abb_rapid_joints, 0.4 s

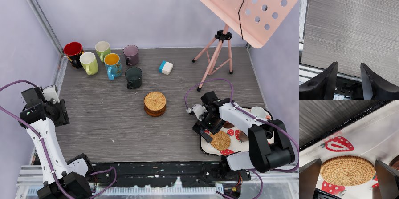R joints 16 79 40 -48 -1 -32, 176 -269 17, 4 2 -100, 76 -65 1, 85. L joints 29 55 58 -64 7 12, 179 391 176, 48 13 -87, 27 -96 0, 38. Camera -172 10 951, 50 2 -86, -1 -100 -2
T_ROB_R: MoveAbsJ [16.2,79.3,39.5,-47.9,-0.6,-32.3], vmax, fine, tool0;
T_ROB_R: g_MoveTo 85.4;
T_ROB_L: MoveAbsJ [29.5,54.8,58.3,-64.3,6.6,11.8], vmax, fine, tool0;
T_ROB_L: g_MoveTo 38.2;

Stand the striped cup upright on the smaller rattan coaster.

T_ROB_R: MoveAbsJ [17.8,78.5,47.6,-57.6,-0.8,-30.4], vmax, fine, tool0;
T_ROB_R: g_MoveTo 86.8;
T_ROB_L: g_MoveTo 38.0;
